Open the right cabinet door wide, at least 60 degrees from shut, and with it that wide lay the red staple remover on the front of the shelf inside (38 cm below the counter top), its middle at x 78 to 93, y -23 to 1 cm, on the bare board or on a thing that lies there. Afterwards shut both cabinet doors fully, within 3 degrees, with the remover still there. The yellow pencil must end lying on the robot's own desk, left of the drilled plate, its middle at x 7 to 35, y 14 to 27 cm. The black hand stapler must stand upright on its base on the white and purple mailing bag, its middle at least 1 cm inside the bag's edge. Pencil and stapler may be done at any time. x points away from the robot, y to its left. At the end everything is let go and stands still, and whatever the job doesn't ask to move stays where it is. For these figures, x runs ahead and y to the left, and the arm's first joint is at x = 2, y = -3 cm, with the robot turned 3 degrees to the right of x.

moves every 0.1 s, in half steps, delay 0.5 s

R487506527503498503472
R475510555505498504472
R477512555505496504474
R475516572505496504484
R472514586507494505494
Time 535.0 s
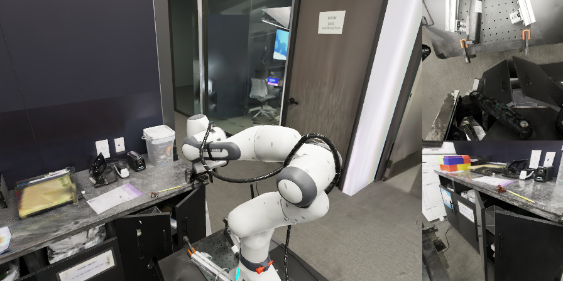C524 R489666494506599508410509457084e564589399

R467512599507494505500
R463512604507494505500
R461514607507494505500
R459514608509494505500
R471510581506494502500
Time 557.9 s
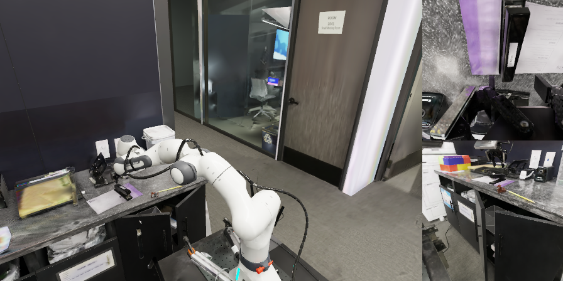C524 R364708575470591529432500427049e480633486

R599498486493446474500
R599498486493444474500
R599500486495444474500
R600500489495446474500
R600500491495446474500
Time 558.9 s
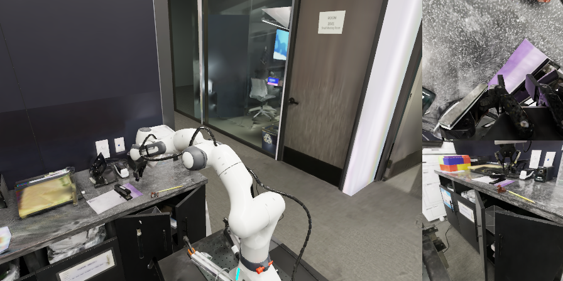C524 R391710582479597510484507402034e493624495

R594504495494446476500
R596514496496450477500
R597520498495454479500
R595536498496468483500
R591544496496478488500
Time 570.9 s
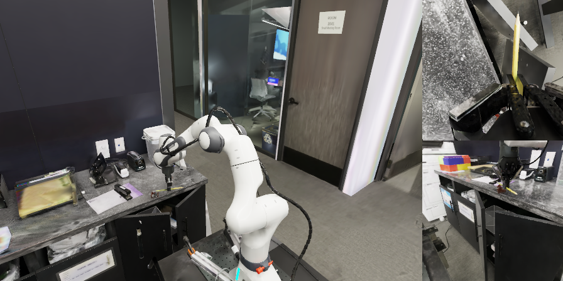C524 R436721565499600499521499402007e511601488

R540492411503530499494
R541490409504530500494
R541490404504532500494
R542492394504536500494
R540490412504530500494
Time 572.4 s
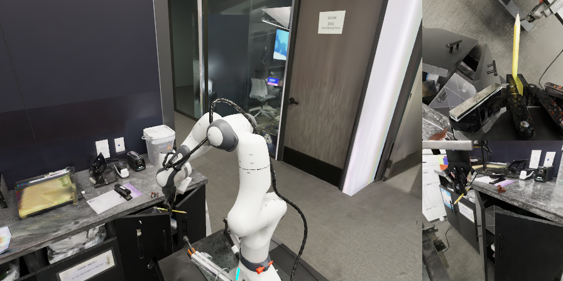C524 R445723519500600498474499403007e518584464

R540492402504536501494
R538490418504528500494
R538490416506530500494
R539490414506532500494
R541492404506536500494
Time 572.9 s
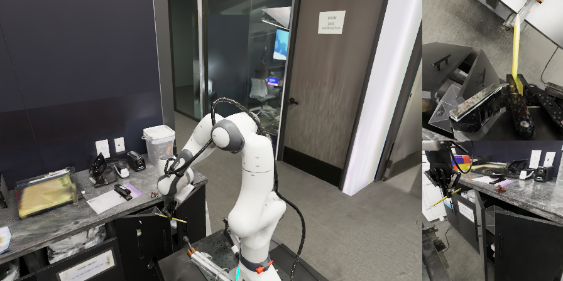C524 R448723503500600498457498410007e521580455

R538492422506528500494
R539492421506530500494
R541492421506532500494
R540494411506536500494
R538494429506528500494
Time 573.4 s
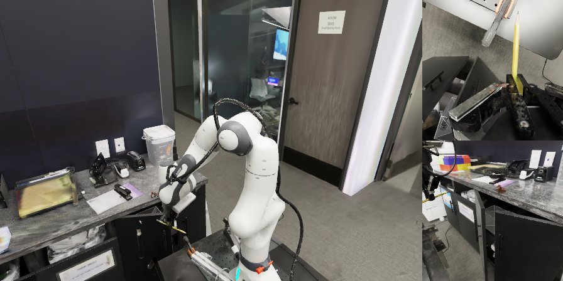C524 R450724489500600497444498417007e524578448

R538502429508532501494
R540510428507536503494
R540516428506538502494
R542534430506530500494
R542550441506522500494
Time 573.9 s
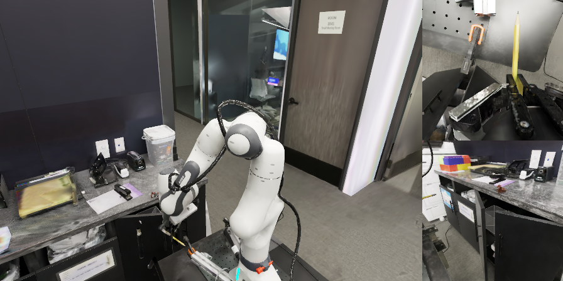C524 R453724473501600497432499427007e528577440

R537552454506514500494
R534570466504510500494
R530584477503508499494
R527586485502506501494
R523590483498506499494e411538616
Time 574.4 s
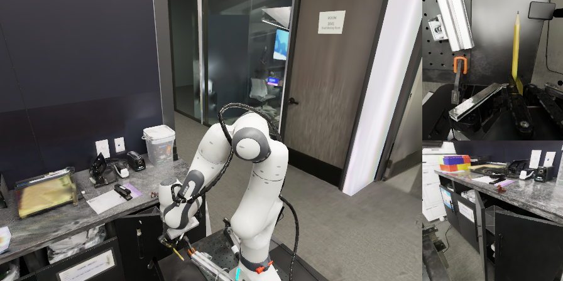C524 R456729459500600498421499439007e528577437

R522590481496508500494e403548602
R515578482496508500494e411546575
R508566484496508499494
R502552488496506499494
R499542491
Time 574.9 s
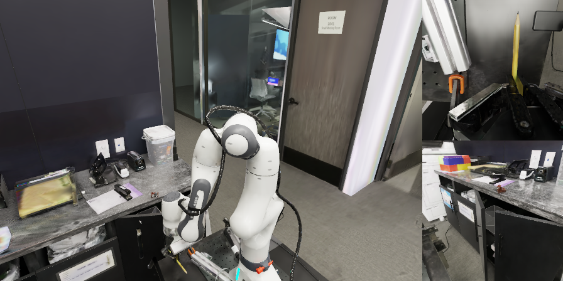C524 R460740455500600502420501439007e519580446

R500526494
R502514494
R504506495500504500524
R504506495501504498524
R504506495501504498523
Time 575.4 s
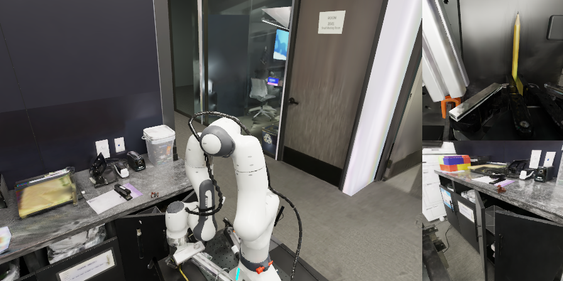C524 R461752454500600500419500441007e507586457

R508506497501504498513
R511506498
R511504498
R511504498
R511504498
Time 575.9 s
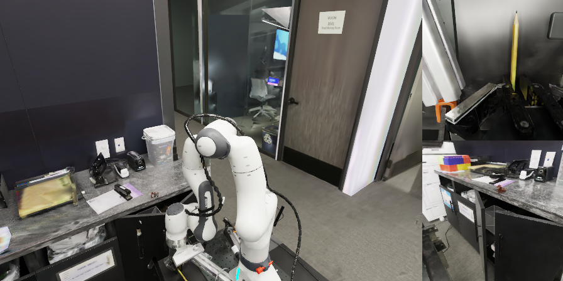C524 R460753453499600500419499441026e504588457

R511504498
R511504498
R511504498
R511504498
R511476500
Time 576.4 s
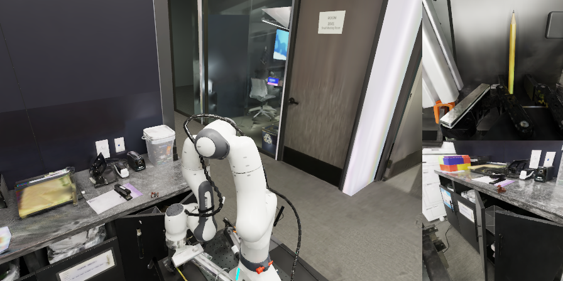C524 R460753453499600500419499442031e505587457

R509446504
R498412523
R496384550
R502380567510494497500e628434365
R510384574510494495500e616444352
R521412557510494495500e590460371
R526438540510494497500
R529466524508494497500
R534486517507496494500
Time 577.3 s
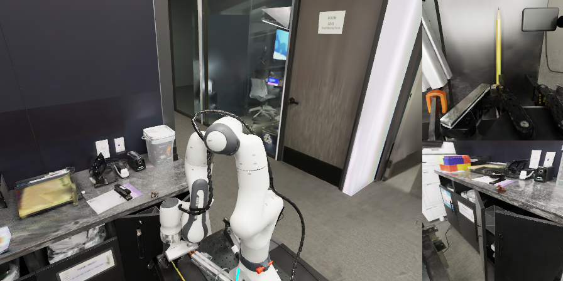C524 R453744454498600496417496445031e513583454

R534494513504496495500
R532494512504498495500
R525494512503498497500
R516492508
R507494505
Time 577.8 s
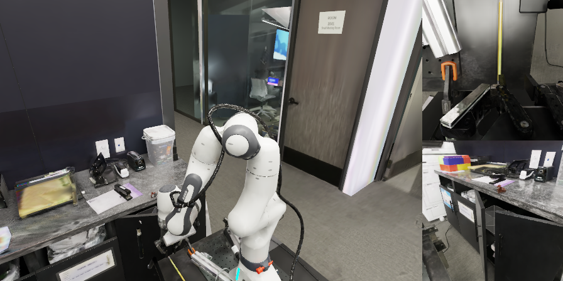C524 R452733460498600498418497443031e523578442

R501496503
hold
hold
R497502497
R497502497
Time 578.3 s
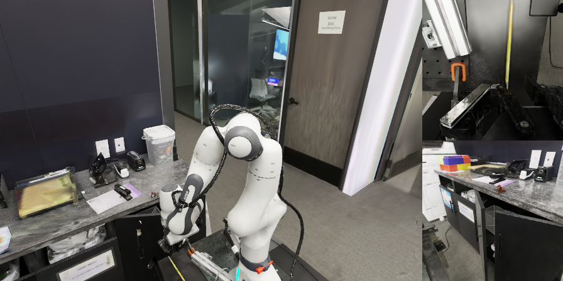C524 R456733461500600500418500442031e524578439

R497502497
R497502497
R497502497
R497502497
R497502497
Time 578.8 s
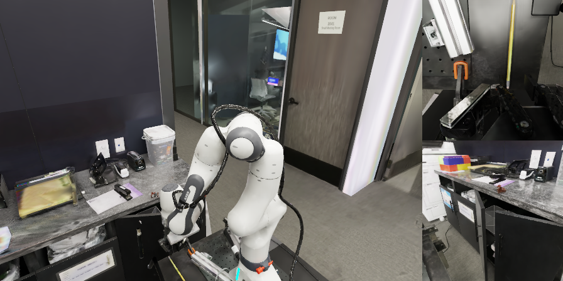C524 R456732461500600500418500442031e525577438

R497502497
R497502497
R496502499
R496502499
R496500500
R496500500
R496498500
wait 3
